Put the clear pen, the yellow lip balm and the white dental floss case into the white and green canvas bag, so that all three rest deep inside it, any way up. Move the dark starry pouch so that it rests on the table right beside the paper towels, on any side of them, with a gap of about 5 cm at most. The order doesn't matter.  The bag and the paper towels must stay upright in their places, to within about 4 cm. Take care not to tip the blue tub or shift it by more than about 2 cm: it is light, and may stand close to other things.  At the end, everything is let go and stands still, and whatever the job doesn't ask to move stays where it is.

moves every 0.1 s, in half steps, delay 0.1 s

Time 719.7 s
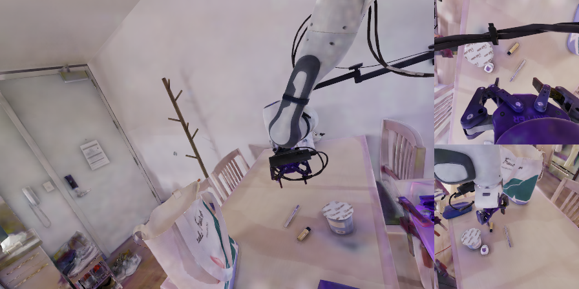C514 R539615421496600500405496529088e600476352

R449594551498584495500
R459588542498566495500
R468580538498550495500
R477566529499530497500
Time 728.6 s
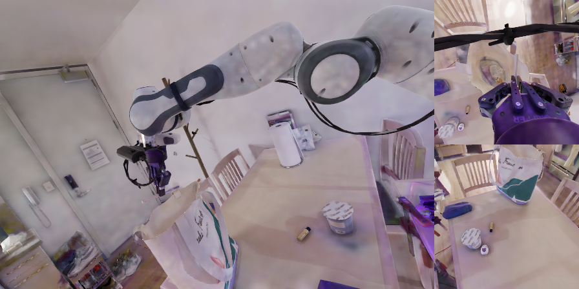C514 R423560394469595496431480570009e556509353

hold
hold
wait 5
R506528501496506494491
R511554501493514492491
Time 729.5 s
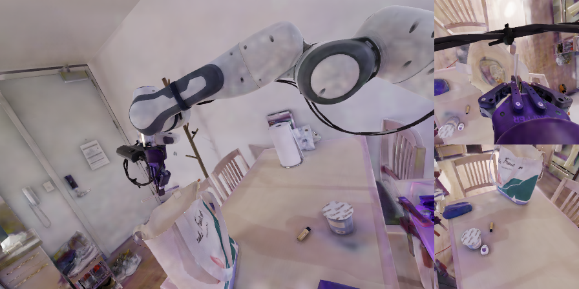C514 R424560394469595496432481570009e555509353

R510598503491520491491
R506632505489524490491
R501652507491524491491
R496658507490524493491
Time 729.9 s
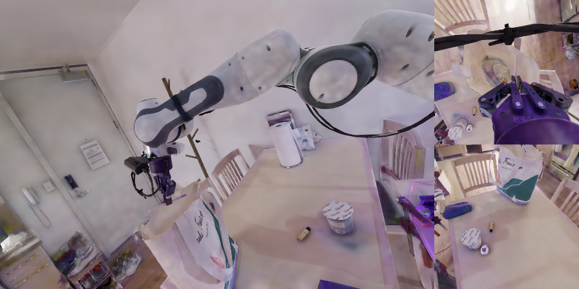C514 R426573394475597495437488577009e554512353

R493656505489524495491
R491650505491524496491
R489628504493522496491
R489608504494520499491
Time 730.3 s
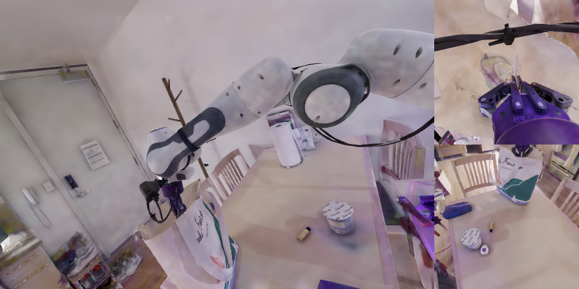C514 R427600394481598492447496585009e550520355

R485578504495516502491
R483554503496512503491
R482532505498508504491
R480520504497506505491
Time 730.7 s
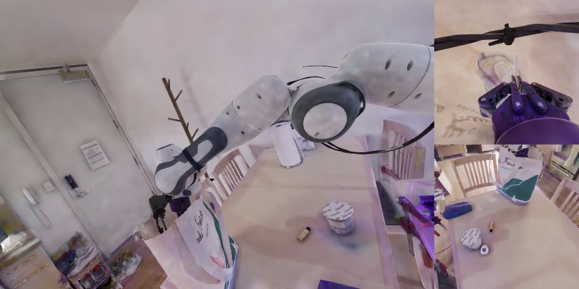C514 R428612394484598492452499588009e548526355

R480510504497506505517
R483506503499504506517
R483504503499504506516
R485502504499502506508
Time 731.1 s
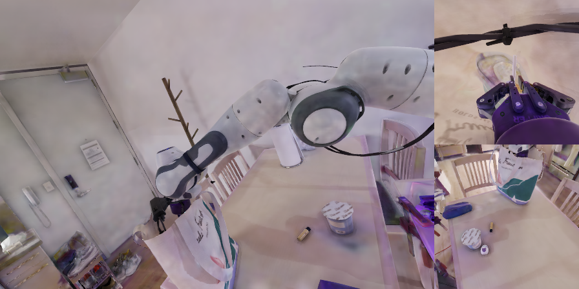C514 R427613395483598492453500588026e548527355

R485502504499502506500
R485502504499502506500
R488502503
R491502500
